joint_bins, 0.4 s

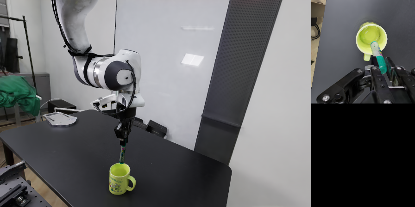R joints -2 0 -3 -152 -2 152 72, 417 -33 234, -2 -1 -100, 97 25 -2, 17. Camera -14 -370 573, 85 43 -29, 48 -87 13

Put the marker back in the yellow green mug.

128 127 128 126 129 129 126 1
